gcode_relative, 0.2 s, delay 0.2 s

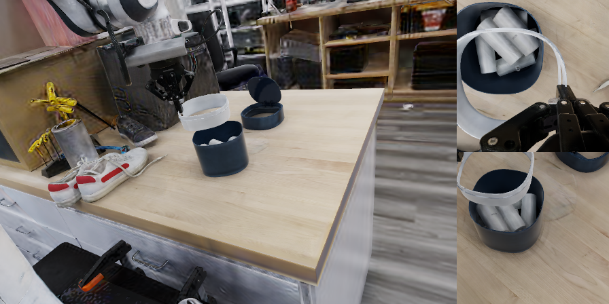R 538 124 172, 3 0 -100, -49 87 -1, 2. Camera -29 -405 423, 72 52 -47, 48 -85 -20

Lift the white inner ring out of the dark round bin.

G91 G1 X14.0 Y25.9 Z-1.7 A0.0 B0.0 C-0.3 S0.0
